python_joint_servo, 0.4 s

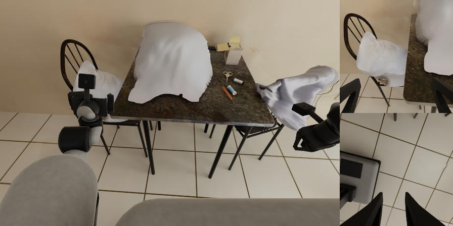R joints -62 84 -79 -109 82 44 3, 370 -362 97, 21 5 -98, 25 -97 0, 27. L joints 24 19 21 -143 10 40 -6, 537 327 172, 96 13 -23, 9 -98 -17, 89. Torso joints 680. Base. Camera 65 62 560, 70 0 -71, 0 -100 0
right.servo_j([-1.074, 1.472, -1.380, -1.894, 1.428, 0.762, 0.047])
right.gripper.move(0.027)
left.servo_j([0.418, 0.339, 0.360, -2.491, 0.171, 0.701, -0.103])
left.gripper.move(0.089)
torso.move(0.680)
base.move(0.000, 0.000, 0.000)

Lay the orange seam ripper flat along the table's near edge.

base.move(0.019, 0.003, 0.003)
